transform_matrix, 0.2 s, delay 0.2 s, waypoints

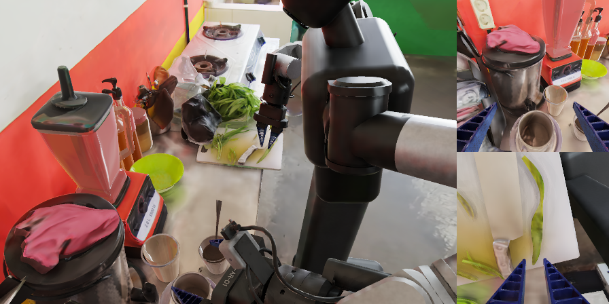R 162 -243 49, 10 26 -96, -93 36 0, 25. L 246 409 303, 88 -39 -28, -41 -91 -1, 103. Camera 138 718 823, 12 -75 -64, -99 -16 -1
right matrix: -0.342 -0.934 0.103 0.162 -0.897 0.357 0.260 -0.243 -0.280 -0.003 -0.960 0.049; gripper: 0.025
left matrix: 0.248 -0.407 0.879 0.246 -0.120 -0.913 -0.389 0.409 0.961 -0.009 -0.276 0.303; gripper: 0.103

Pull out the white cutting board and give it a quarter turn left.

right matrix: -0.147 -0.909 0.391 0.150 -0.911 0.279 0.305 -0.245 -0.386 -0.311 -0.868 0.049; gripper: 0.033
